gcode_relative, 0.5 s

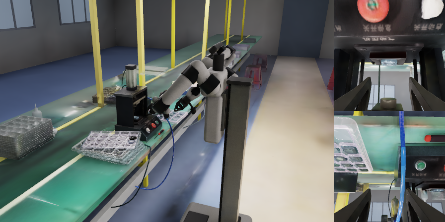R 327 -287 143, 68 -1 -73, 1 100 -1, 44. L 456 -103 163, 70 -2 -71, 2 100 -1, 48. Camera -353 1619 867, 35 -87 -34, -93 -37 0

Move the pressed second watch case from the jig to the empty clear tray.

T1 G91 G1 X-6.4 Y-7.3 Z1.8 A0.0 B0.5 C-0.1 S44.6
T2 G91 G1 X30.6 Y-4.5 Z-7.4 A-0.2 B-0.2 C0.7 S49.2
